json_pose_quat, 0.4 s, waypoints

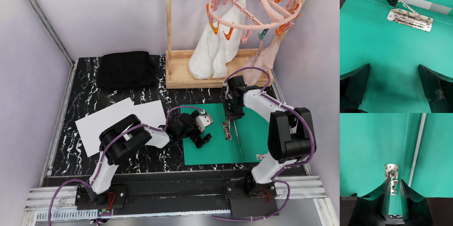R 311 -268 50, 24 0 -97, 6 -100 2, 18. L 266 -148 20, 30 -85 -44, -94 -33 0, 91. Camera -104 20 899, 48 -1 -88, -4 -100 -1
{"right": {"position": [0.311, -0.268, 0.050], "rotation": [0.005, 0.992, 0.029, 0.122], "gripper": 0.018}, "left": {"position": [0.266, -0.148, 0.020], "rotation": [0.306, 0.692, -0.489, 0.433], "gripper": 0.091}}

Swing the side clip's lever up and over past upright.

{"right": {"position": [0.313, -0.267, 0.045], "rotation": [0.004, 0.998, 0.016, 0.068]}, "left": {"position": [0.270, -0.137, 0.008], "rotation": [0.285, 0.719, -0.474, 0.421]}}
